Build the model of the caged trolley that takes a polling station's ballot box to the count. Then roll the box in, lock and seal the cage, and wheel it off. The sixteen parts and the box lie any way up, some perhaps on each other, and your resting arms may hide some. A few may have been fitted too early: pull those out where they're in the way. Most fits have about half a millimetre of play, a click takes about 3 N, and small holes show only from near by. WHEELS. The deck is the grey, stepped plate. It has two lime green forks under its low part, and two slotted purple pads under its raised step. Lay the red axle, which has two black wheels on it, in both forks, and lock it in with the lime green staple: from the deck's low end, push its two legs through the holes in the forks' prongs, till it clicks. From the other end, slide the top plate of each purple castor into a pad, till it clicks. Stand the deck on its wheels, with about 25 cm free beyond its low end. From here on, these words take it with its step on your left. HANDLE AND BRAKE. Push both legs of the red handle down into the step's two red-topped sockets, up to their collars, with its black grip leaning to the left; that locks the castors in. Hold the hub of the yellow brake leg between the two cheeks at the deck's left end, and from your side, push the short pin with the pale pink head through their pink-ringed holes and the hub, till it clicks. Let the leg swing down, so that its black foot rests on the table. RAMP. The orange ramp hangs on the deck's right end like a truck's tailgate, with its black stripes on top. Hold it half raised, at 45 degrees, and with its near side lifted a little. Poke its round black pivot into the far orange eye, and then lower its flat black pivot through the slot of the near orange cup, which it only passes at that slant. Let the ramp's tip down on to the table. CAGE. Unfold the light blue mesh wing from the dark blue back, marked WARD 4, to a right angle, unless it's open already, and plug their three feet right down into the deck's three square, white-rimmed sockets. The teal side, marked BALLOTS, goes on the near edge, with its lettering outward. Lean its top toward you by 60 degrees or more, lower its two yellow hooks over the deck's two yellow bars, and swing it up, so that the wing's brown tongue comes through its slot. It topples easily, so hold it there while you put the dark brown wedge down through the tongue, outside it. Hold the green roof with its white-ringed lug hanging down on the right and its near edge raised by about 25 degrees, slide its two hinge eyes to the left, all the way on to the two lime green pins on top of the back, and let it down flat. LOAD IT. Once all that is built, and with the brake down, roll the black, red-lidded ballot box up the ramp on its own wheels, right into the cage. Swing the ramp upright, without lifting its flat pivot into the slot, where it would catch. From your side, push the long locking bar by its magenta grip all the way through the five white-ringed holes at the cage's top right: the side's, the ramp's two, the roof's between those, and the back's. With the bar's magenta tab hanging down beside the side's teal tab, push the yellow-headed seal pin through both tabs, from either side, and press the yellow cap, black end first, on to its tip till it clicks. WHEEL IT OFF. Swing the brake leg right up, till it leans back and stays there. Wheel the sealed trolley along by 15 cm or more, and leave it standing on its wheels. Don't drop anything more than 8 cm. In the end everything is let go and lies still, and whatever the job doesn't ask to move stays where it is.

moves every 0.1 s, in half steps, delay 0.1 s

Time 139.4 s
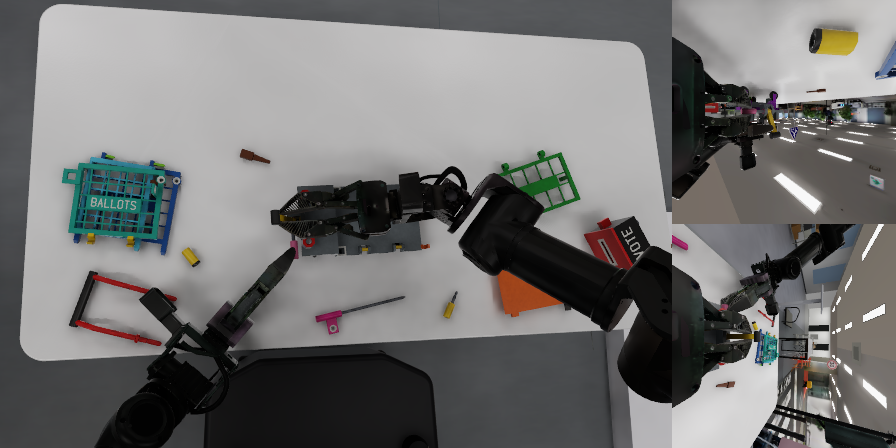C576 R509687284403523489489499599010e618625239 L518696273563500578500400500012e452639164

L498500516500502500490
L500500510
L500500510
L499502512
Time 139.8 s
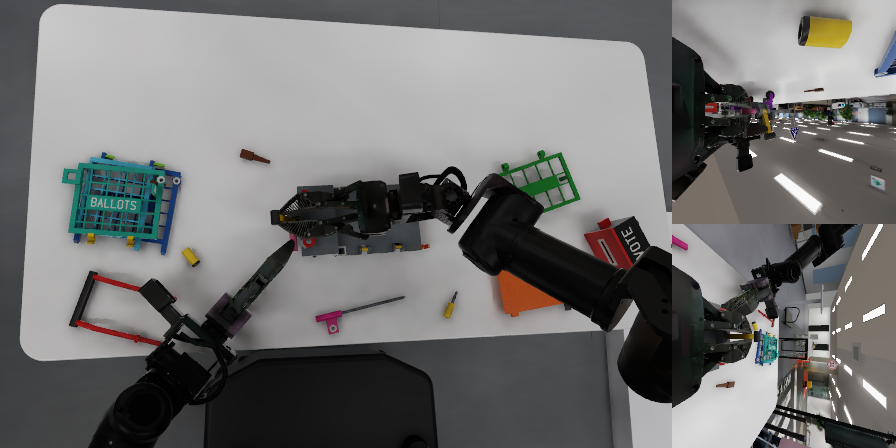C576 R509686284403523489489499599010e618625239 L517696276564500577500400500012e452640166

L500502510
L501500506
L501500506
L501500506
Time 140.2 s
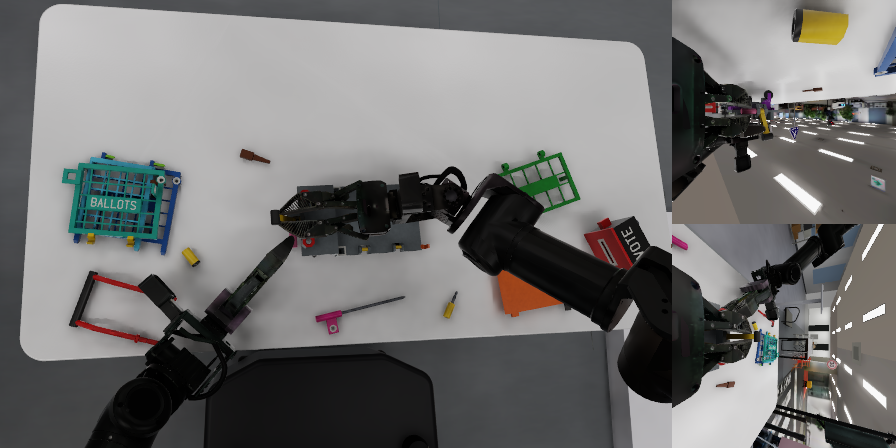C576 R509687284403523490489499599010e618625239 L517696277564500577500400500012e452640167

L499500504
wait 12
L500500502
L500500502500500500516
L500500502500500500516
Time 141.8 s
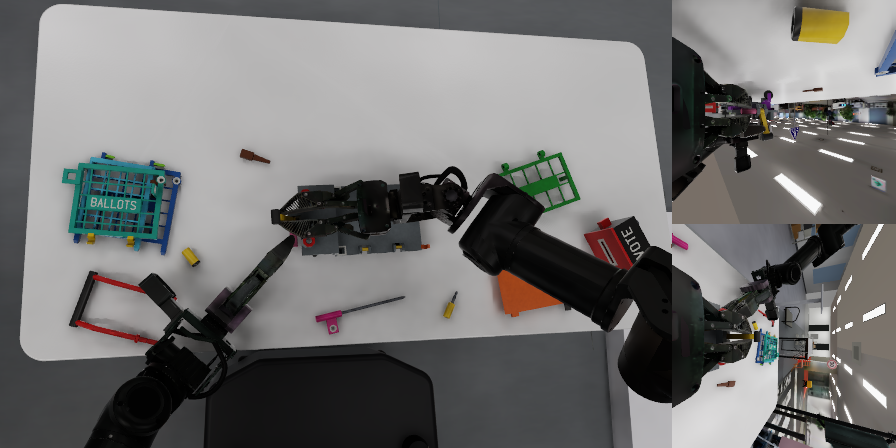C576 R509687284403523490489499599009e618625239 L518696277564500577500400500013e452640167

L500500500500500500514
R503502505 L501502496500500500506
R503502507 L501502496
R503502505 L501502496
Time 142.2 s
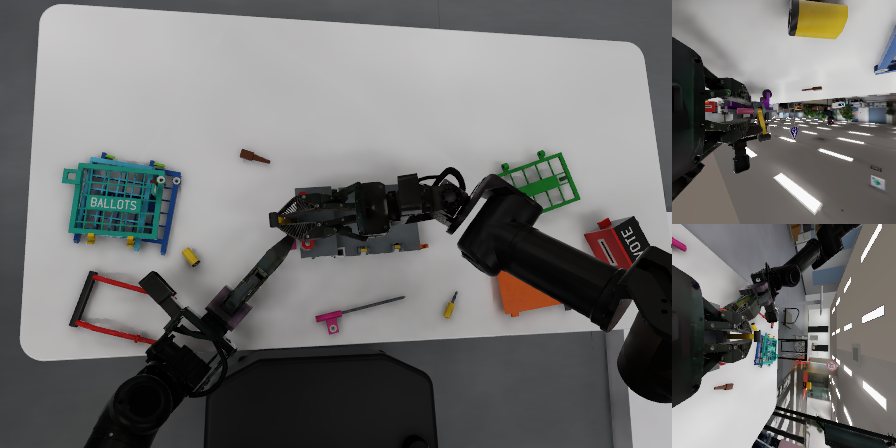C576 R508686283403522489488500599009e618625239 L518696278564499577500400500026e452640167

R503502505
hold
L494502490
L487502483
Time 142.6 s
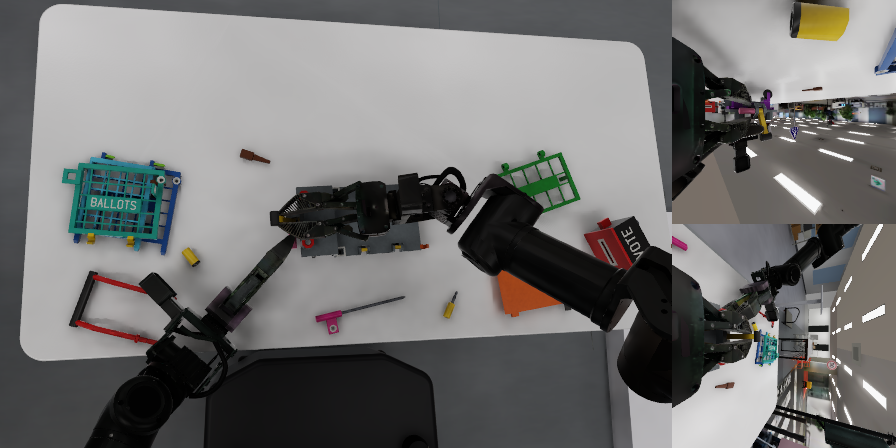C576 R508686283403523489489499599010e618625239 L517696277564499577499400499026e452639167

L476502472
L469500466
L472500469
L479500477
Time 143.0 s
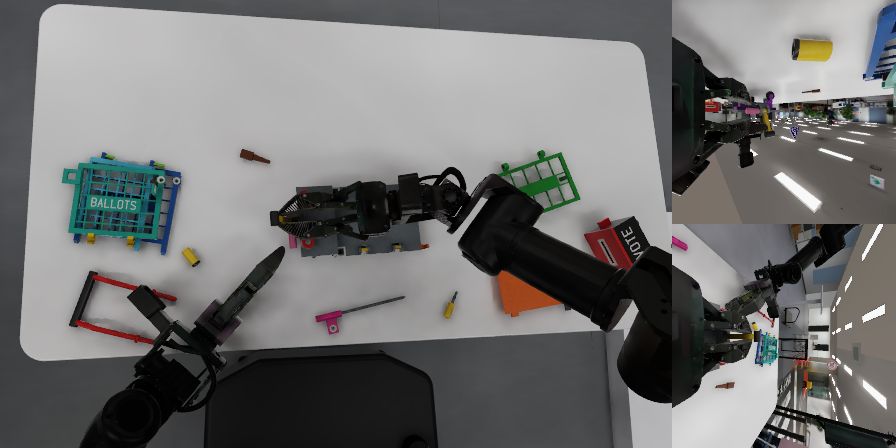C576 R508687283403523489489499599010e619625239 L513696271564499577499400500026e450637164

R498502500499500494491 L488500489
R498504502501502488491 L494500499
R493504503503502476491
R492506500505500468491
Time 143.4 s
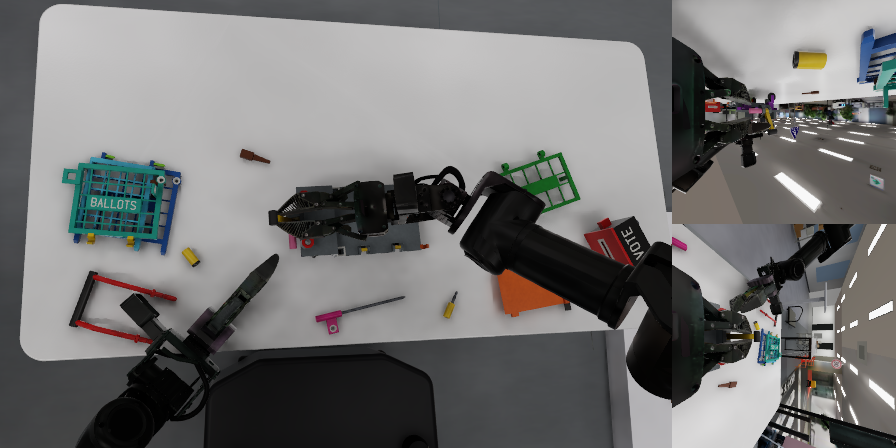C576 R508687284405529491491500600010e620622241 L512696270564499577499400500027e448636163

R492508498504498464491
R492510498504500462491
R492510498505500460491
R493512496505498458491e480454526
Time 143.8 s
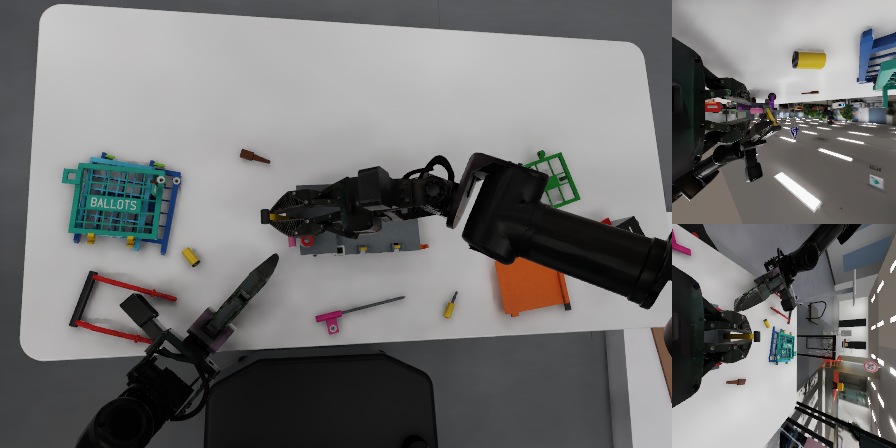C576 R506690284415552493492500600010e622611248 L511696270564499577499400500027e448636163

R493512494505496460491e467462521
R493512496504498462491
R496508499503498476491
R496508499503498476491
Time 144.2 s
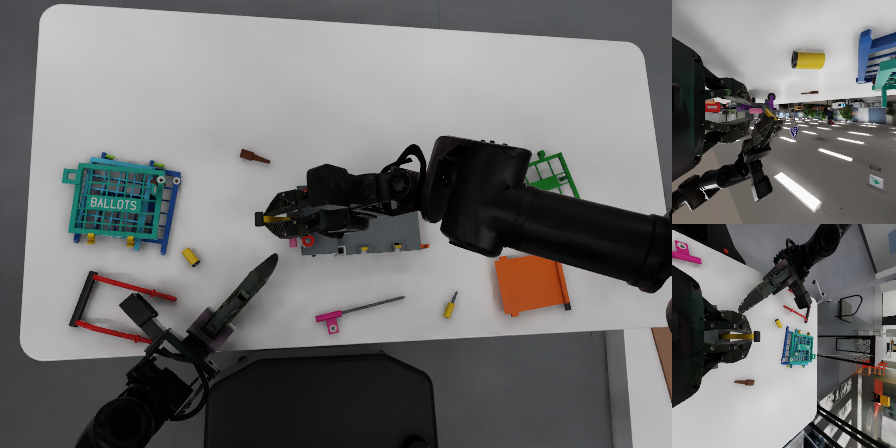C576 R505692284431572494491500600010e615602252 L511696270564499577499400500027e448636163

R500514500503500468491
R496508501506498473491
R500506502504500482491e467496501
R503506505502500490516e486504499
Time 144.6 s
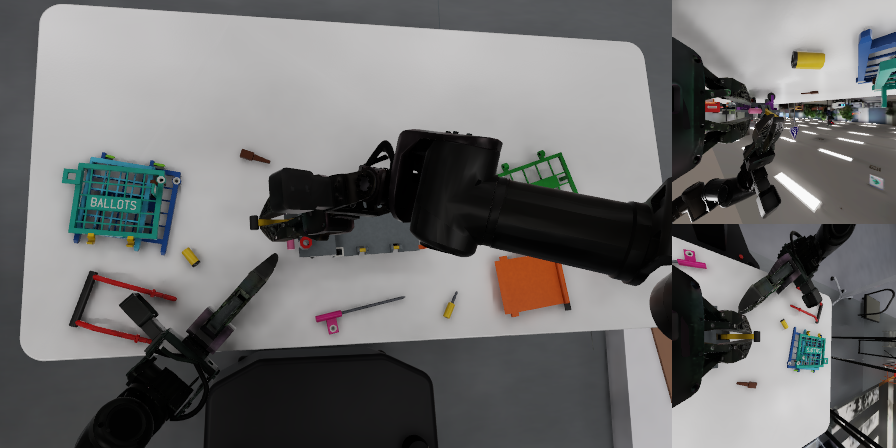C576 R505694284446584495491499600010e607598254 L511696270564499577499400500027e448636163

R498500500500500498516
R498500500500500500514
R500502500500500498506
hold
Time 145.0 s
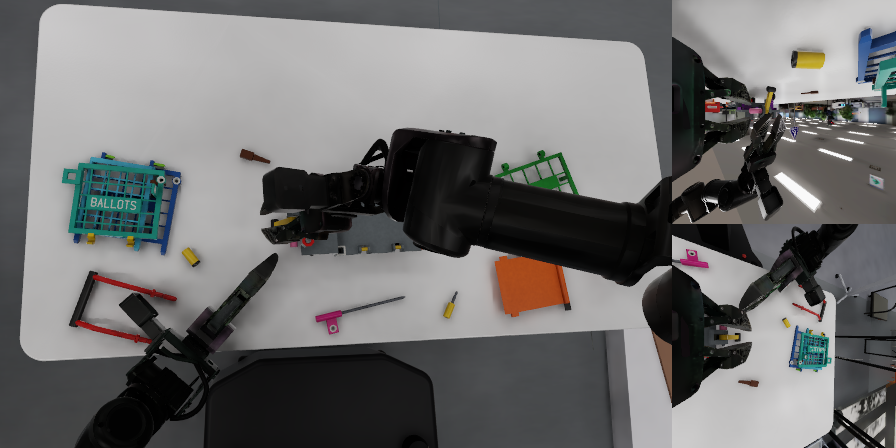C576 R504694284446584495491500600024e605598254 L511696270564499577499400500027e448636163

hold
hold
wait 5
R506490501 L496498499503504505500
R512482501 L492496498507508508500
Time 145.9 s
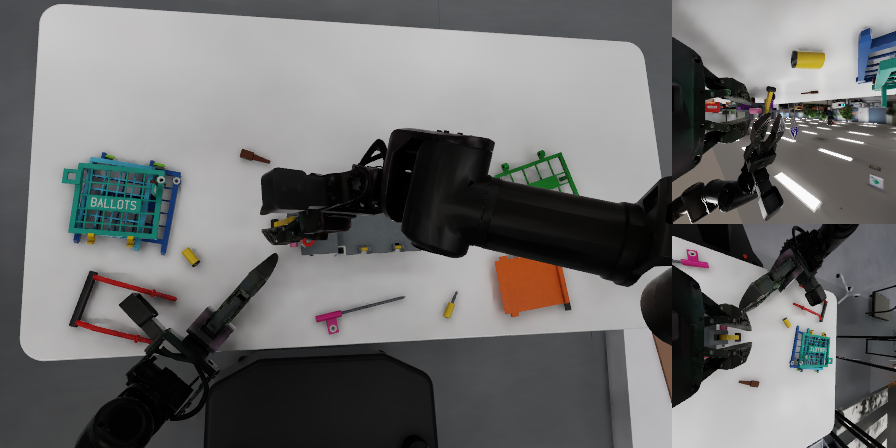C576 R504694283447585495491500600024e606597254 L511696270565500576501400499027e447635164

R521466505 L486490497511516513500
R525456506 L481490494515520516500
R521460507e534488502 L475488494518522518500
R515470505e529496500 L475490492518524520500
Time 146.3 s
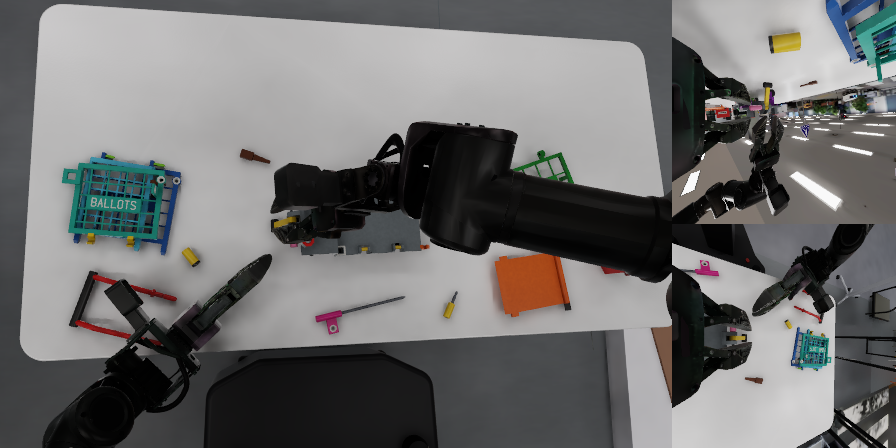C576 R509688284448585496491499600024e610594255 L507693269574499567510401487027e443632168

R504484499 L471490493518526522500
R500494498 L468492495520526523500
L466492497520526521500
L466494495518526520500
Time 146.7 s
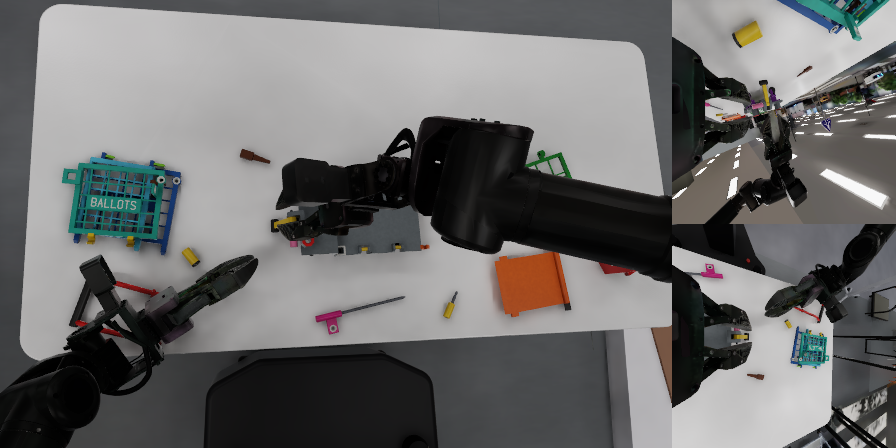C576 R510686284447585496491499600024e612594255 L502691267584503554521406473027e439628173

L462494496518524520500
L462494494520524521500
L462496494520524523500
L461496493520526523500
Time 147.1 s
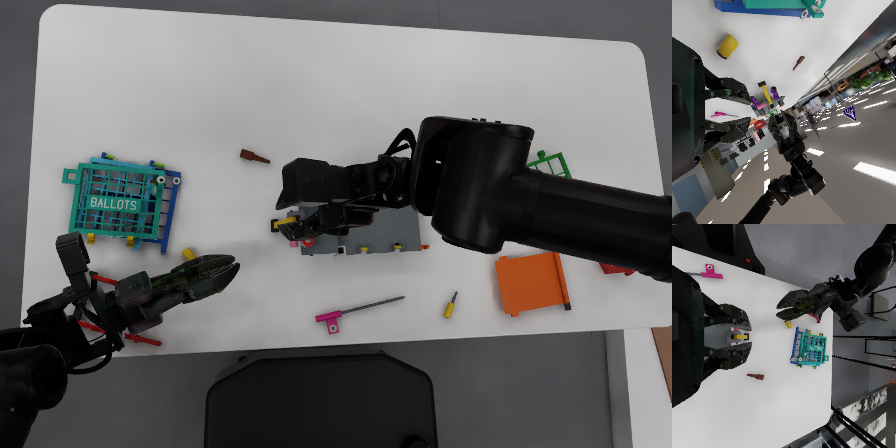C576 R510686284447585496491499600024e613594255 L494690266592511537529416453027e435624180

L458498495520526521500
L458498497518524520500
Re505512497 L458500495518524520500
Re505512497 L458500495520524521500
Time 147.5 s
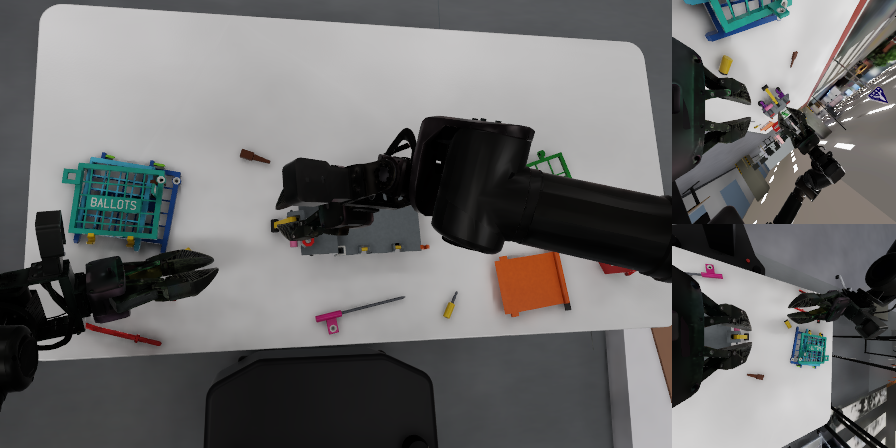C576 R510686285447585496491499600024e613594255 L486689264595521521530429437027e434621185

L458502495520524521500
L457502492520524521500
L456504494518524520500
L457506492518526522500
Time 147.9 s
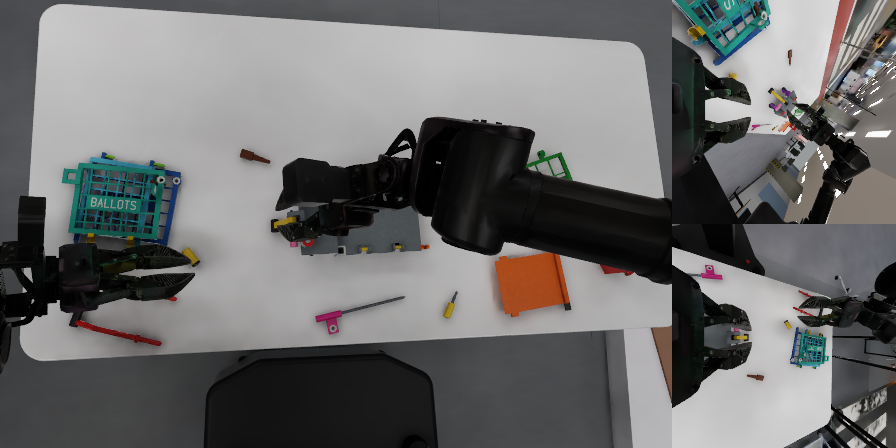C576 R510686284447585495491500600024e613595254 L477690262594533508527443422027e433619189

L458504495520526521500
L458504495520524521500
L458508495518524520500
L459510493518524520500
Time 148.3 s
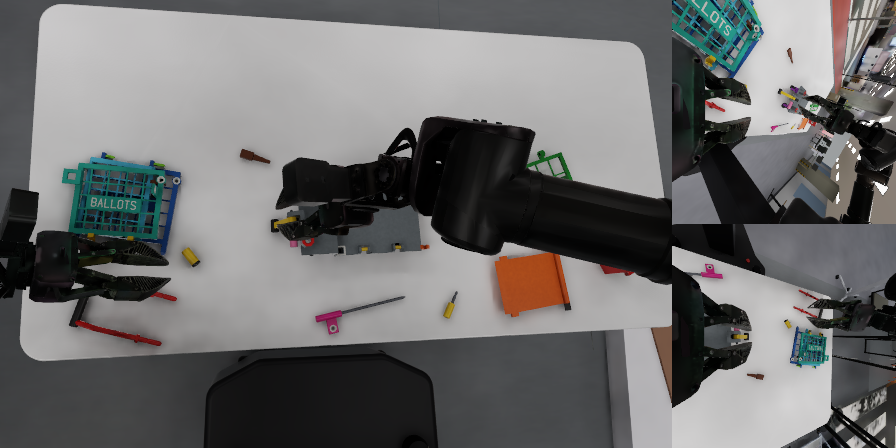C576 R510686284447585496491499600024e613595254 L468691261588547497519459411027e432617192

L462512496520524521500
L465512492520526521500
L463512492518526520500
L462512494518524520500
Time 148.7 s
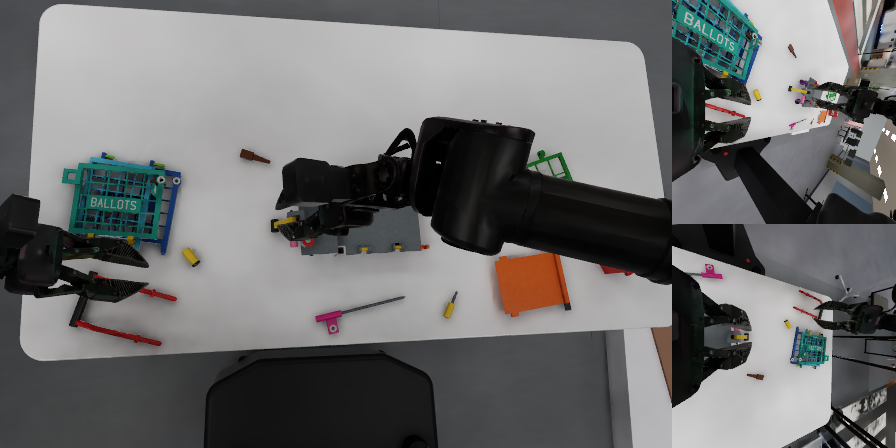C576 R510686284447585496491499600024e613596254 L461693260578561489506475403027e432616194

L464514494518524520500
Re505510497 L464516494520524521500
Re505512497 L470516495518524520500
L475514494515520518500
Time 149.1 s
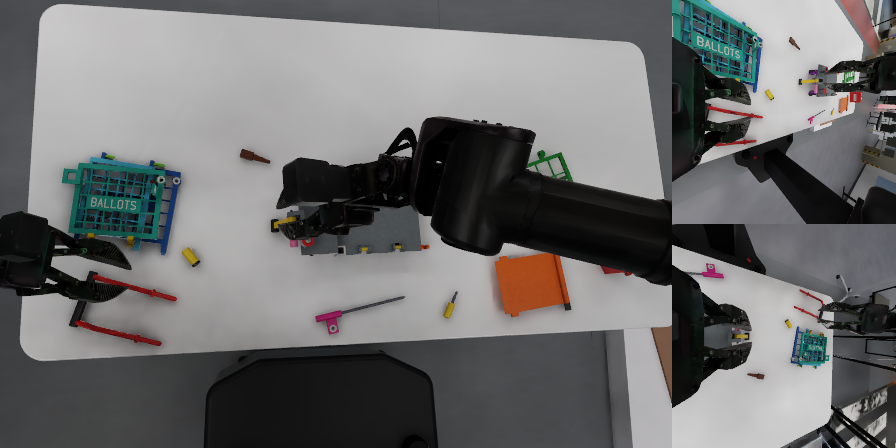C576 R510686284447585496491500600024e613596254 L453696259566574486492489401027e432614195

L482510496511516513500
L485512495508512510500
L489512495508512510500
L489512495508512510500
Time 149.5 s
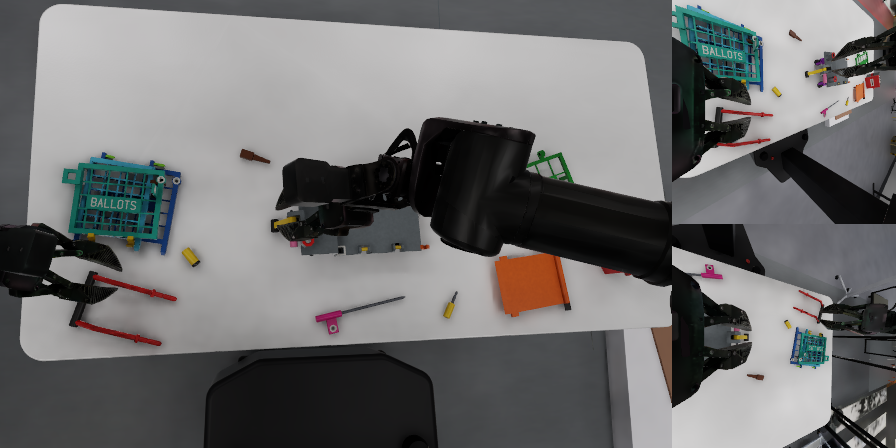C576 R510686284447585495491500600024e613597254 L451698259559580486484495402027e431613195

L491508496506510510500
L491508496507510508500
L491508494507510508500
L493508494503506505500
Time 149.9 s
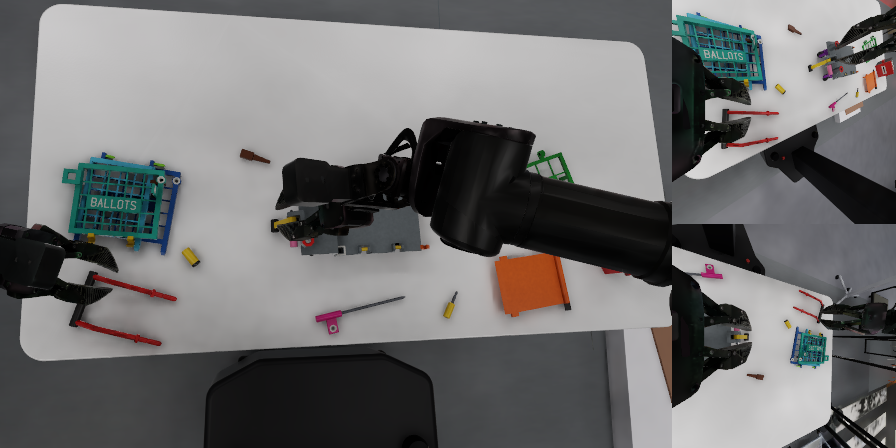C576 R510686284447585496491499600024e613597254 L448700259552584487476500403027e430612195

L497504493
L501504494
L501504494
L501504494
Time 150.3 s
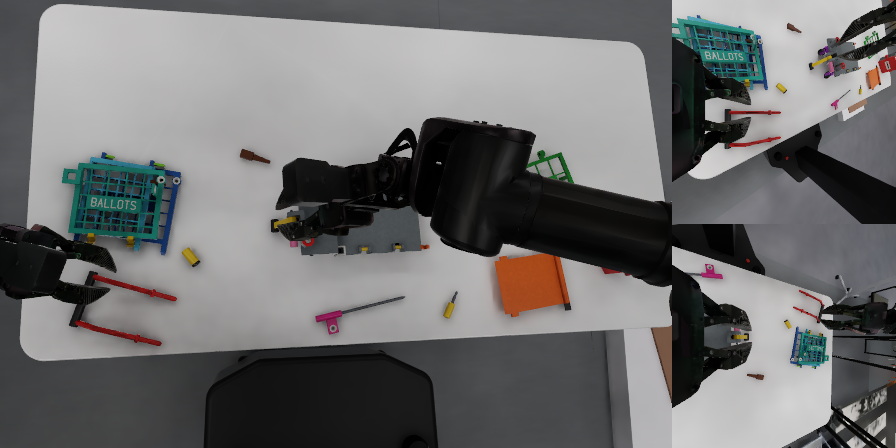C576 R510686284447585496491499600024e613597254 L448700259551585487475501403027e430611195

L499504494
L499504496
L498504498
hold
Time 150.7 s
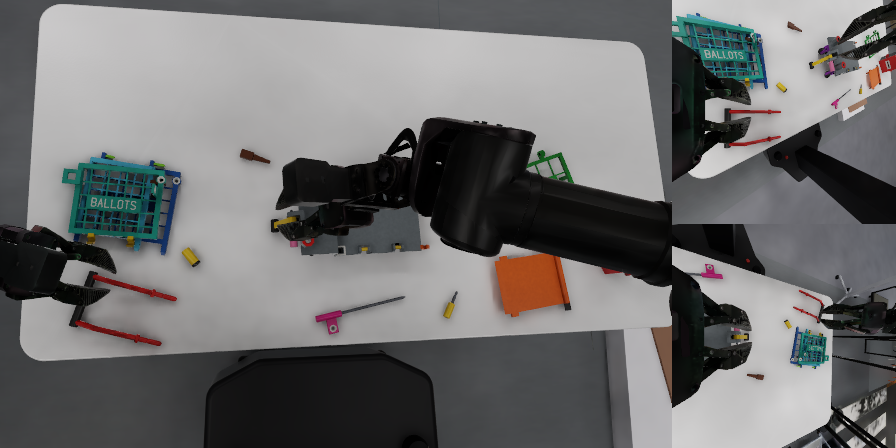C576 R510686284447585496491499600024e613597254 L448700258551585486475500403027e430612195

hold
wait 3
L504504499
L509508498
L515520495
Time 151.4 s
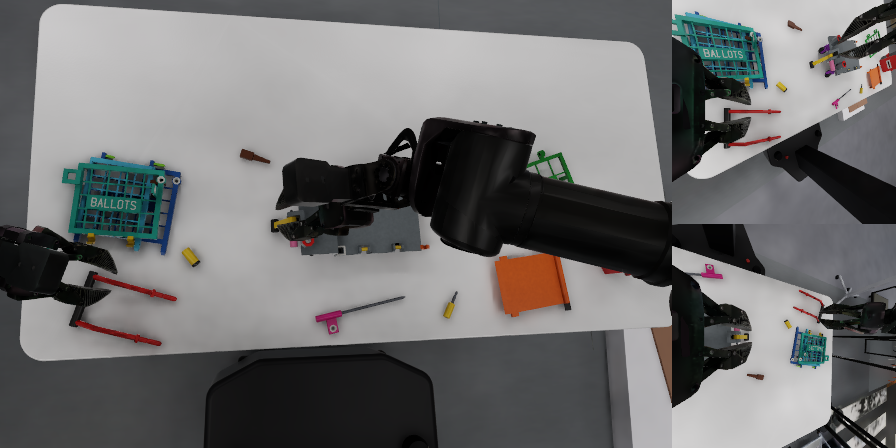C576 R510686284447585496491499600024e613597254 L448701258551585486475500403027e430612195

L516526491
L514520491
L510516494
L509516496
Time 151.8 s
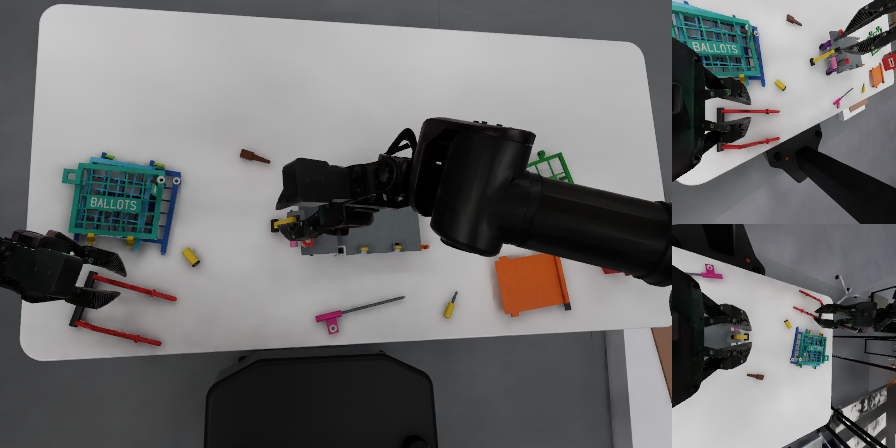C576 R510686284447585496491499600024e613597254 L451704257551585486474500403027e431613194

L512518494
L510516494
L507512495
L507510497
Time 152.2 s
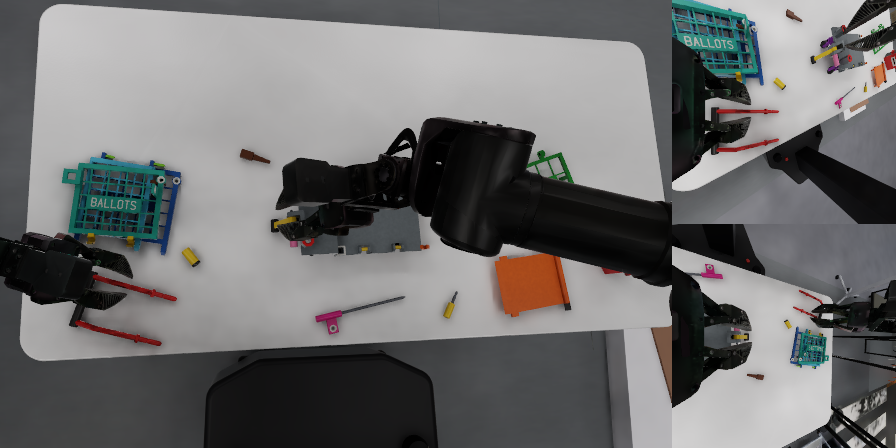C576 R510686284447585496491499600024e613597254 L453707257551585486474500403027e432614195

L507512497
L505510497
L501506496498500500474
L500504498498500500474
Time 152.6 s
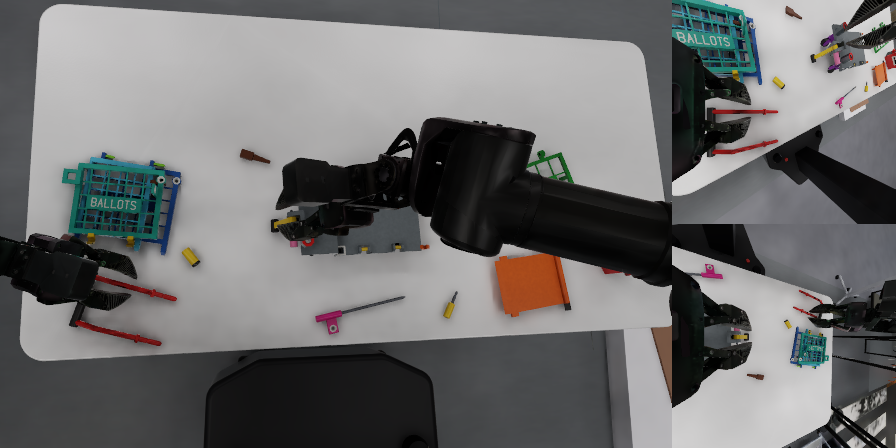C576 R510686284447585496491499600024e613597254 L454709256551585486474500403023e432615195

L500502500500500500482
L500500500500498500493
L500500500500498500493
L498500498500500500493
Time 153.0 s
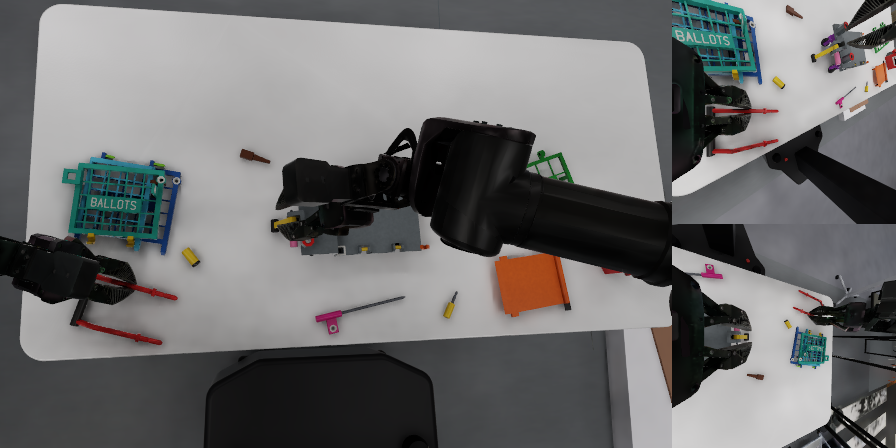C576 R510686284447585496491499600024e613597254 L454709256551585486475499403008e432615195

hold
hold
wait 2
R509496496503504505500 L500490500
R518492492507508508500 L500480500
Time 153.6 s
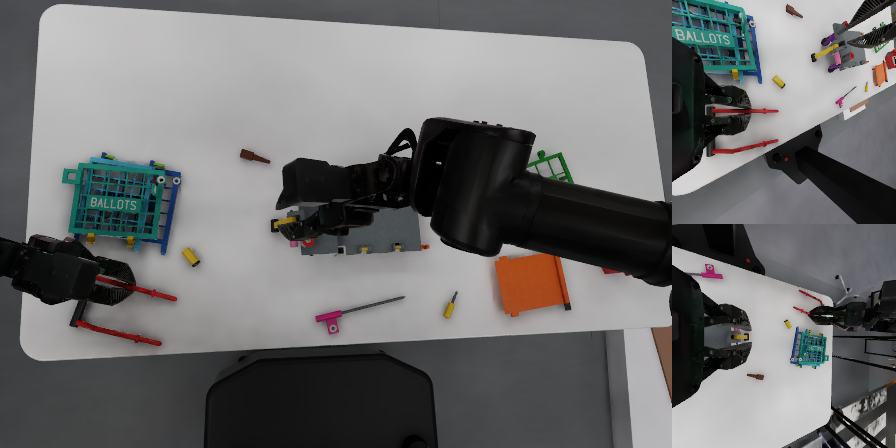C576 R510685284446584497492498600024e617598253 L454708256551585486475499403008e431614194

R536488484511512513500 L511458507502492500493
R546480476516514518500 L522444511502486502493
R551480472516516520508 L537442517501482504493
R546480469514514520508 L551446520501478504493
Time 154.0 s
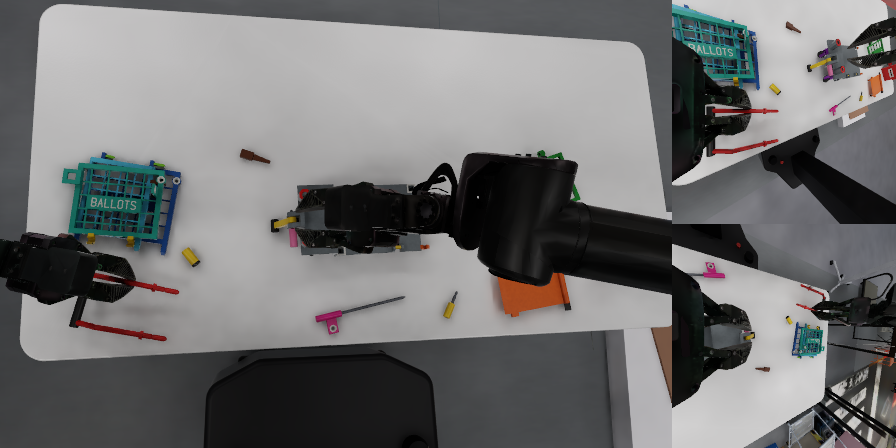C576 R519682282438577513503487599026e632600249 L457699259551586492485500401008e427606189

R537482473511512515506 L550456515501482504493
R536484475511512515500 L551462518501482504493
R536480477513512517500e569522448 L558462523502478502493
R542486477511514515500 L560460524502478502493
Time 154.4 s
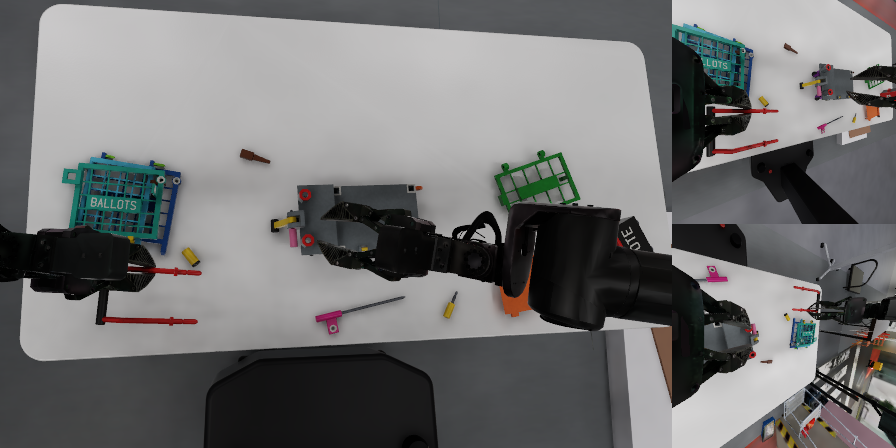C576 R528678278431568526514478596032e648603240 L467691264549587501502500400008e423599186

R538486476511514517500 L562466526501478504493
R538484476513512517500 L567468531503476505493
R544490475513514515500 L572466536503478503493
R543490473511514515500 L572468535503478503493
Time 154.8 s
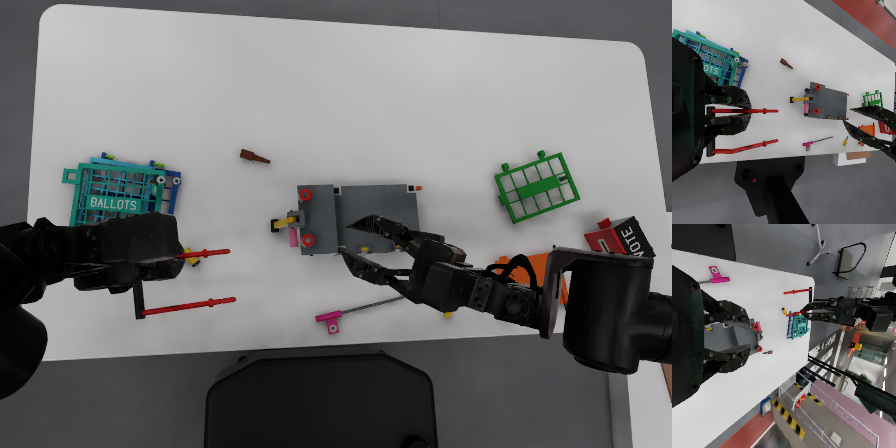C576 R536674276427556540527470591032e659606229 L478686269544589509521500402008e424599187

R541490472511512515500 L574470537503478503493
R543490475511514515500 L576472537503478503493
R527498481505508507500 L550478525504488499493
R523498480505506507500 L550482523504490499493
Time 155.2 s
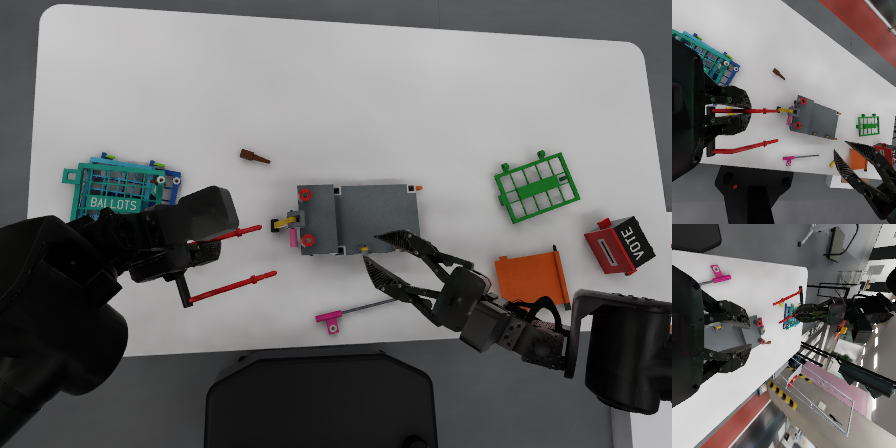C576 R543672272427547550537466587032e667606219 L490682274540590517535502406008e428608194

R528486486510510512500 L554484533503480505493
R540494478510512512500 L578480536503478503493e558570562
R524500483505506507500 L554482524502488500493e538544539
R515504487501504504500 L552486524502488498493
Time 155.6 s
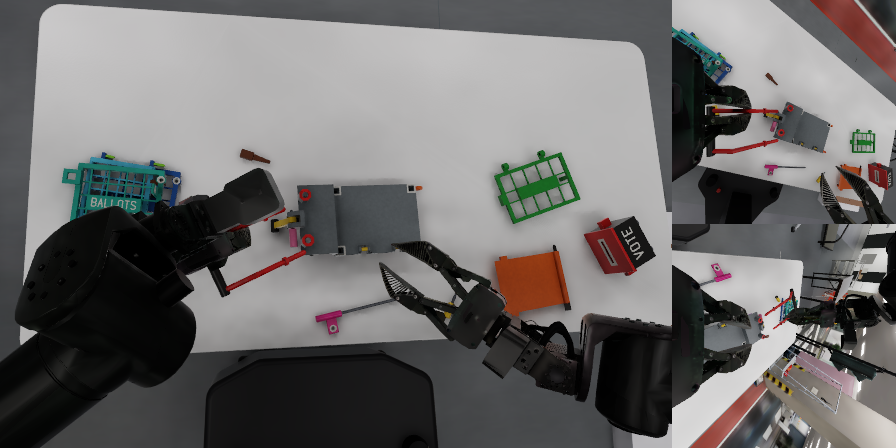C576 R548669270427538557544463582032e671605213 L499681279535591522546504412008e435616201

R512496494503506505500 L556488533503480503493
R516498491503506505500 L577486533502478502493
R508500492 L578484536502476502493
R505504495 L567480548505470507493e548464597
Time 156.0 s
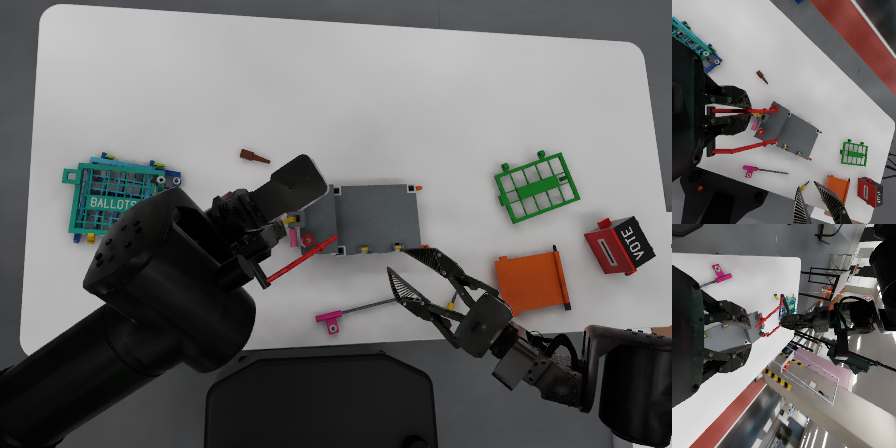C576 R551668268427534560548463579032e672605211 L510680284530592527558505419008e445621212

R500502500 L573478549505468507493e559470595
L585476550503462507493e586492593
L593476553502458509493e597498589
L584478547502460509493e585492576
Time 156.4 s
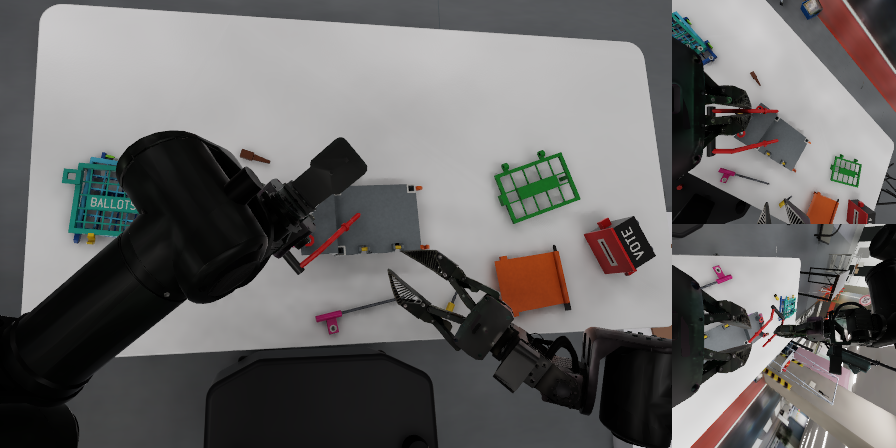C576 R551668268427534560548463579032e672605210 L520680290523592533570508429008e453619224

L584482547500456510493e584486572
L576488544500456510493e578482564
L547496527500470508493e548480541
R485506511 L524500512499488506493
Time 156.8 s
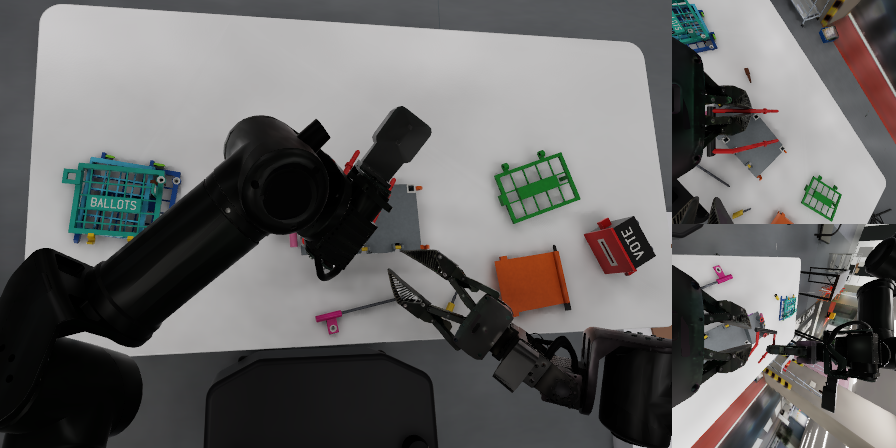C576 R551669268427534560548463579032e672605211 L533677297511592538584511447008e464618233

R475512521 L511498513501490504493
R472508526e478528516 L518496510502492500493
R485502519e488518506 L514498503e502484511
R487504511 L506498501e494480509
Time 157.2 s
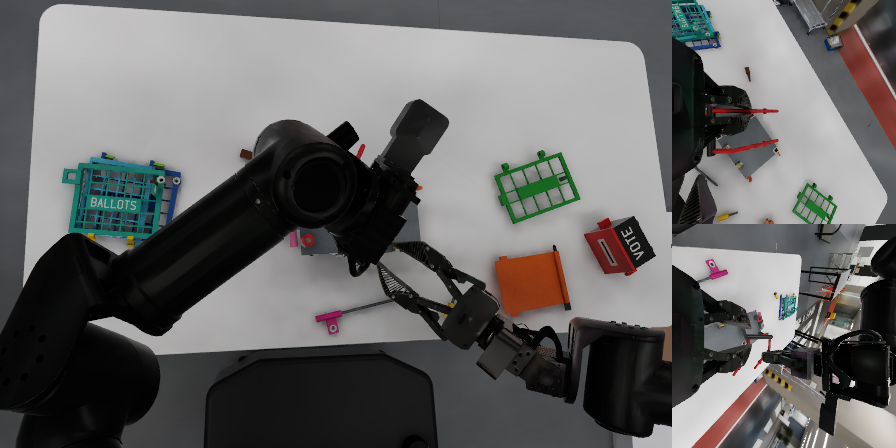C576 R547671272427534560548463579032e669609214 L536678298507592538588513453008e468616236

R487506511 L499496504
R485504513 L502496502
R487504513 L502496500
R489502512 L502496502
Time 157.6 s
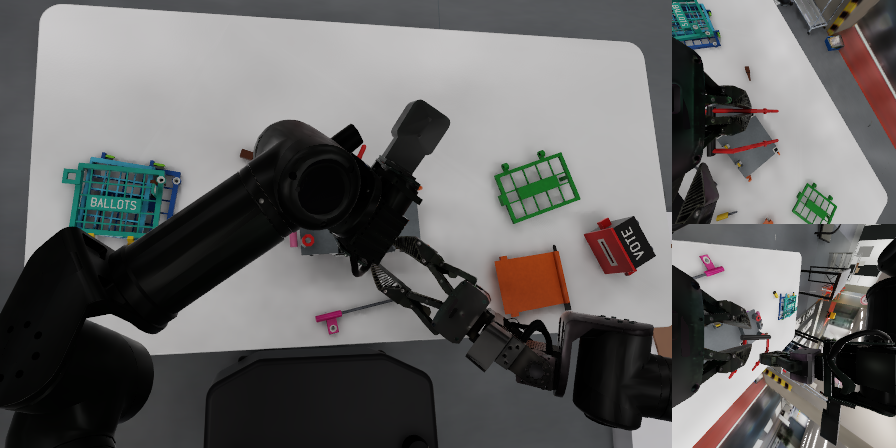C576 R544672273427534560548463580032e667611215 L536678298506592538587513453008e467614237

R489502512 Le494482507
R489502514 Le494480509
R492500510
R496498507
